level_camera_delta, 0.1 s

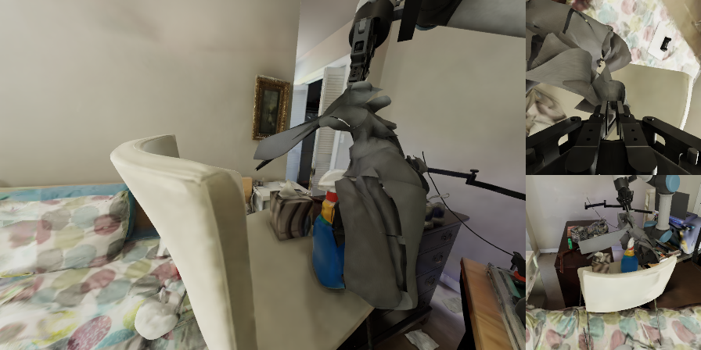R 180 -107 373, -28 88 -38, -51 -47 -72, 8. Camera 404, 1 26 96, 100 -5 0

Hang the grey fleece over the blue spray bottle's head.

R500500500500500500492
